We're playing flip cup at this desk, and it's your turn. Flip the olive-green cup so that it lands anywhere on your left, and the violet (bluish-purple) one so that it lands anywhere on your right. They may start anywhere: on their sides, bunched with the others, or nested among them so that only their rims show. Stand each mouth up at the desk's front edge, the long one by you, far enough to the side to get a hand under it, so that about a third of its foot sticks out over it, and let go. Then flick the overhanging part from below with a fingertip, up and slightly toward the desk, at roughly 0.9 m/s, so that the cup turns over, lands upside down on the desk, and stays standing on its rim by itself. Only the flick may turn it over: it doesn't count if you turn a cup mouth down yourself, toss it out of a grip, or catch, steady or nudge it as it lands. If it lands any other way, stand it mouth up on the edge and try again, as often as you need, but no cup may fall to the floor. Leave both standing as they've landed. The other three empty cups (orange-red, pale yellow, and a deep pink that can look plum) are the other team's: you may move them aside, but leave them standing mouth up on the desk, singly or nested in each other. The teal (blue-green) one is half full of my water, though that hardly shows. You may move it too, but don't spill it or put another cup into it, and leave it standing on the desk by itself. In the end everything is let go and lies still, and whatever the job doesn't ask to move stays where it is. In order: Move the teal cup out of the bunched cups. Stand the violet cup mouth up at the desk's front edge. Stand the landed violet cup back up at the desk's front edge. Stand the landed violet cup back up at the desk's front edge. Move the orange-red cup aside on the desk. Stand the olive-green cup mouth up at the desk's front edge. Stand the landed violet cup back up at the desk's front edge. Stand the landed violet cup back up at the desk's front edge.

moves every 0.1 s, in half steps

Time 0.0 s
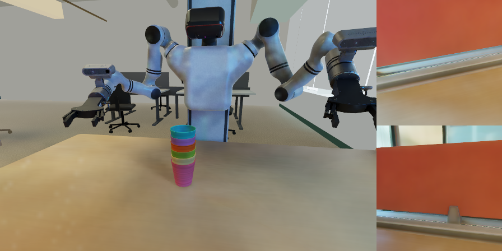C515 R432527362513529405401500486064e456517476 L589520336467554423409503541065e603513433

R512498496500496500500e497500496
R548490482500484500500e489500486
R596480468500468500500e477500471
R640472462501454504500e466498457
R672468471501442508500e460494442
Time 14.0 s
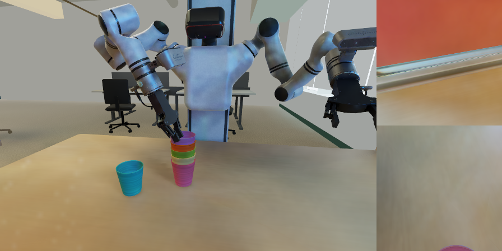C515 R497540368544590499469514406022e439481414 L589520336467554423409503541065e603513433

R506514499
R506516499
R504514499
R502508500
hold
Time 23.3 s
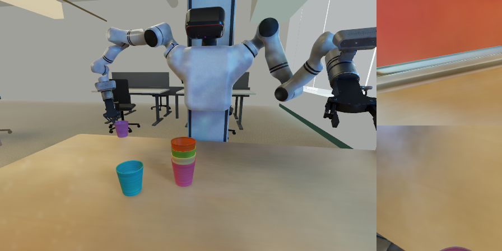C515 R402564483527590467408515464006e415453500 L589520336467554423409503541065e603513433

R500500500500500500540
R500500500500500500540
R500500500500500500534
R500500500500500500521
R500500500500500500510
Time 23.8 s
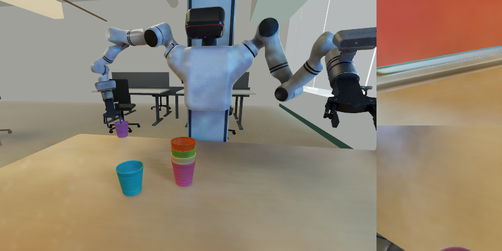C515 R402564483527590467408515464062e415452500 L589520336467554423409503541065e603513433

hold
hold
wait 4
R495480507
R490462512
R483452517
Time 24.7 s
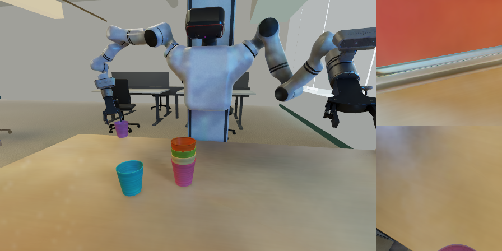C515 R401559485528590467408515464063e415451500 L589520336467554423409503541065e603513433

R484450515
R492470526
R499490531
R505500530
R504500526
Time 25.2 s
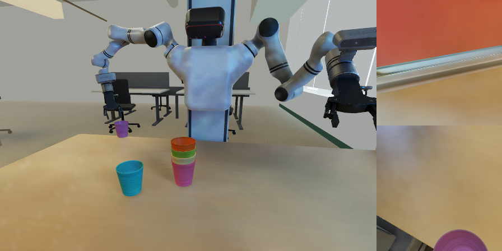C515 R400554491527590467408514463063e416449501 L589520336467554423409503541065e603513433

R504500522
R505500517
R505500515
R503500518
R503500518
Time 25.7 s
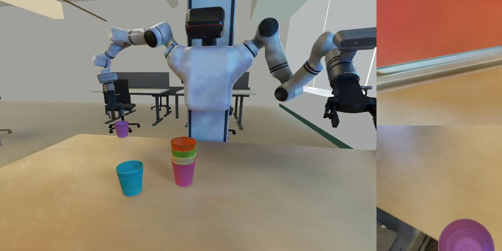C515 R400554495527590466408514464063e417451502 L589520336467554423409503541065e603513433

R504500512
R503500506
hold
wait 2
R504512512501500504500e505502507
R517538540500502510500e518512523
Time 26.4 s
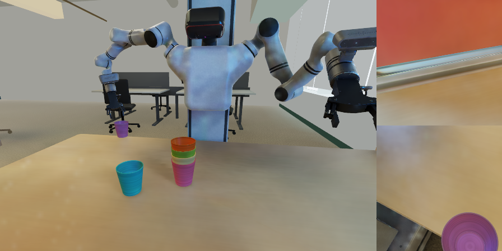C515 R401556498525591467408512463063e419452504 L589520336467554423409503541065e603513433

R533568576503504516500e536524543
R554584605507508519500e552528554
R567582610510510521500e560524555
R570566602511512516500e557518547
R548540567510510509500e539512530
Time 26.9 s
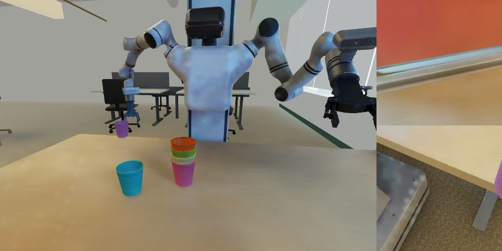C515 R415574522509596473405500467063e430457515 L589520336467554423409503541065e603513433

R521516527505506503500e516504512
hold
hold
hold
hold
R499504492496504501500e502504502
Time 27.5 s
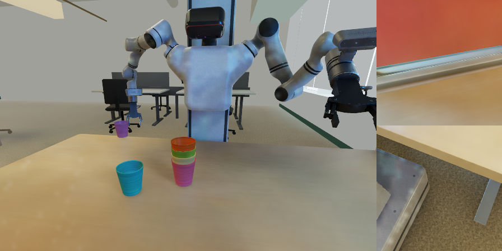C515 R416575524508596473405499469063e432459517 L589520336467554423409503541065e603513433

R497518470489514506500e513518508
R499536443479526510500e527534514
R497548423472540513500e541552517
R492554416466552516500e554564519
R488552417462562516500e567574515
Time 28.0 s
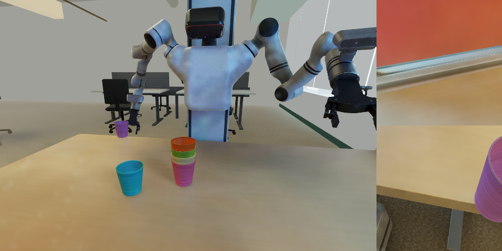C515 R414584510489589456401486497063e439467520 L589520336467554423409503541065e603513433

R487550431464572516500e577578510
R488548453468578515500e585576502
R496546476469582511500e588574493
R508546499473584507500e588570483
R521548515478580504500e585562478
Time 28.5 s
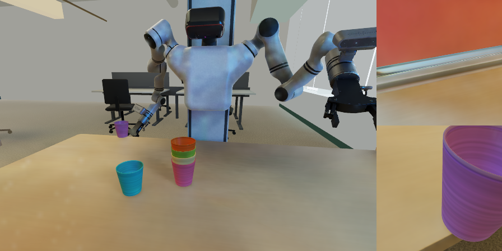C515 R410596501442571459430483569063e461487519 L589520336467554423409503541065e603513433

R532546523484572501500e577550473
R540540524488560498500e562540473
R538532520489546496500e547528478
R526520510493528497500e530518485
R513508504498512498500e513508492
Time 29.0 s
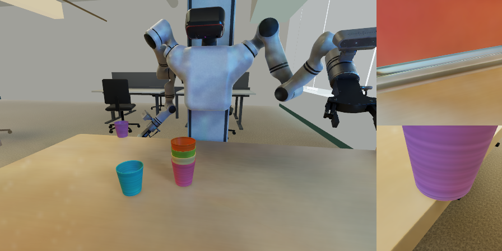C515 R417604505430569479463491592063e474494514 L589520336467554423409503541065e603513433

R504502501
hold
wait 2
R481474493491502510500e503496504
R429396475472508529500e513478516
R377294458452508553500e523452531
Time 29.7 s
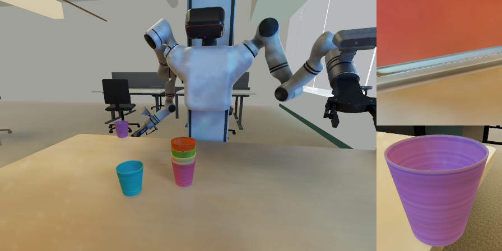C515 R408589501421555474469500595063e476492516 L589520336467554423409503541065e603513433

R364204452441498571500e531434537
R427308474467494544500e520458521
R460304466472486541500e521456519
R473264446463476547500e527448518
R485294460475478543500e521458515
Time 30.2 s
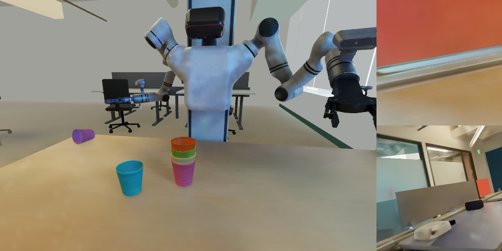C515 R390533491411505455457518588063e482480522 L589520336467554423409503541065e603513433

R505424481492490515500e509482505
R503486495
hold
hold
hold
R498500498e496500501
